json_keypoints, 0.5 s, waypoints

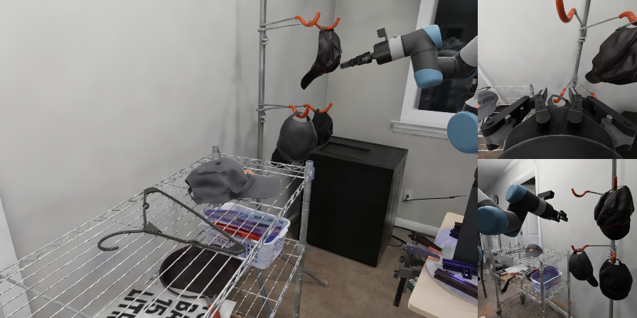R 538 -11 328, 92 20 -34, 22 -98 1, 48. Camera 38 1210 406, 60 -72 -34, -77 -64 0
{"arm": {"points": [428.1, -35.8, 368.9, 530.7, 21.9, 327.5, 545.7, -44.6, 328.2]}}

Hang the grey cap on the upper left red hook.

{"arm": {"points": [592.2, 51.2, 366.9, 661.3, 124.3, 293.2, 687.9, 62.3, 287.8]}}
